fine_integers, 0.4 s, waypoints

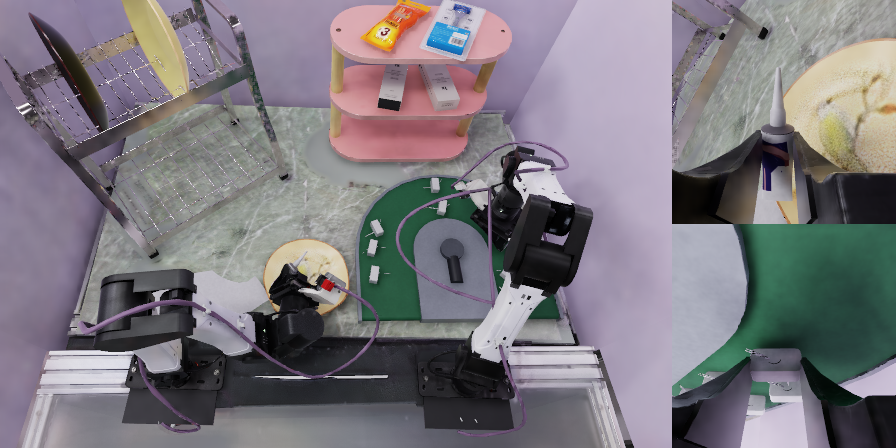R 324 -429 48, -2 -2 -100, 74 -67 0, 38. L 206 72 86, 98 -11 -16, -19 -74 -65, 26. Camera -175 -9 962, 50 -1 -87, 2 -100 3
32394,-42901,4776,28594,12699,-404,3832,20586,7237,8613,-19558,8606,-17294,2566

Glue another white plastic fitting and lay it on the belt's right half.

31851,-42677,4205,28736,12740,-588,4862,20585,7246,8617,-19562,8585,-17305,0
